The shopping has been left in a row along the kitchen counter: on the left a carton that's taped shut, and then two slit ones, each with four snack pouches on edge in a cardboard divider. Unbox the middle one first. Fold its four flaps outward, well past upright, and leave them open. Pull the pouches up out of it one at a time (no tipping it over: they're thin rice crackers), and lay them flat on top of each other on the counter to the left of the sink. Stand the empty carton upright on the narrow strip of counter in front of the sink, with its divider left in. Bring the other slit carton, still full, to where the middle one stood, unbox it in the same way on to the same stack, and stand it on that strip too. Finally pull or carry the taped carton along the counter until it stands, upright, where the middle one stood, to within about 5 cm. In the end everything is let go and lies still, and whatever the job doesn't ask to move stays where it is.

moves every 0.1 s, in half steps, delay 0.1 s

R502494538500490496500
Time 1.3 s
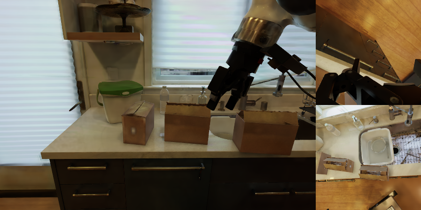C518 R541544357469595506423479440088e636496261

R506486576502480492500
R508476630503468486500
R507470673503458482500
R504466698501452478500
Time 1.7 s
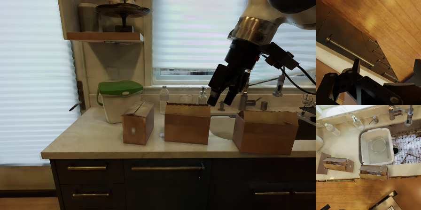C518 R543542368472596506430483431088e632490269

R501468709501448474500
R500468710499448470500
R501466709500446469500
R501462709500446469500
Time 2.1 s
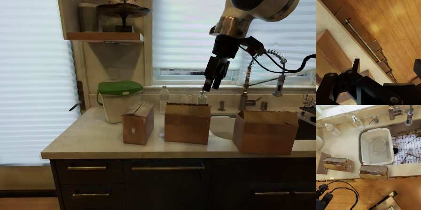C518 R545538397480598502447491416088e618480291

R503460708501446471500
R505460700501448471500
R505462692502450473500
R504466667502458476500
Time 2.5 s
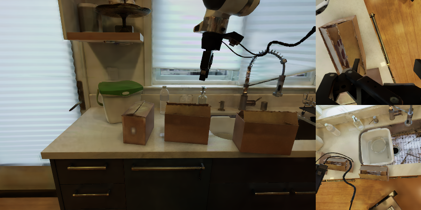C518 R546533424491600500469498405088e601479313

R502470643501464478500
R500478598500476484500
R497482558499486491500
R496486528498492497500
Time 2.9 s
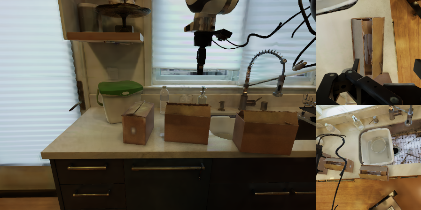C518 R547531440500600501482501402088e589483328

R498486513
R501486506
R502490503
R499496503
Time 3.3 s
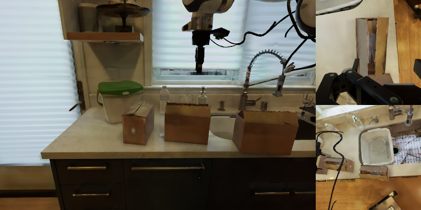C518 R547529441501600501483501401088e587485331

R498500504
R497504502
R497504502
hold
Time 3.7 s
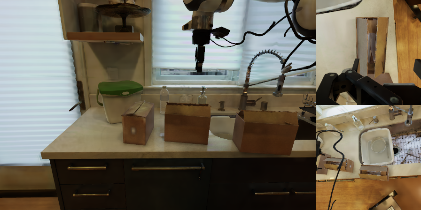C518 R546530442500600500484500401088e587485332

hold
hold
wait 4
R493522492494500501500
R486546488488500503500
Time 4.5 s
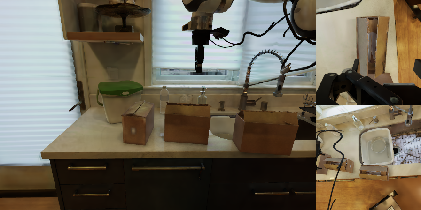C518 R546530442500600500484500401088e586486333

R473586481479502503500
R463620478474502504500
R458638476470502504500
R455642476470502504500
